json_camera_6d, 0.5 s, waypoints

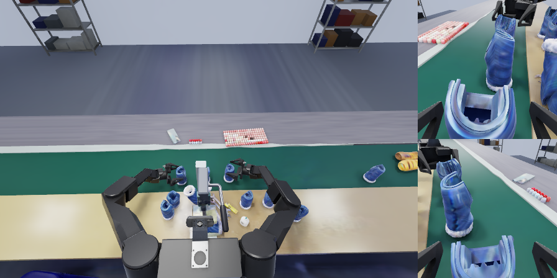R 138 191 1274, -92 -11 38, 33 -74 58, 93. L -188 223 1264, 93 -6 36, 29 72 -63, 92. Camera 1227, 0 -64 -77
{"right": {"position": [0.138, 0.191, 1.274], "rotation": [-0.223, -0.663, -0.714, 0.330, -0.741, 0.585], "gripper": 0.093}, "left": {"position": [-0.188, 0.223, 1.264], "rotation": [0.220, -0.687, -0.693, 0.288, 0.724, -0.627], "gripper": 0.092}}

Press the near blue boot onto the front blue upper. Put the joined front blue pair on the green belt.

{"right": {"position": [0.141, 0.190, 1.275], "rotation": [-0.232, -0.665, -0.710, 0.327, -0.741, 0.587], "gripper": 0.094}, "left": {"position": [-0.190, 0.215, 1.264], "rotation": [0.230, -0.679, -0.697, 0.292, 0.732, -0.616], "gripper": 0.094}}
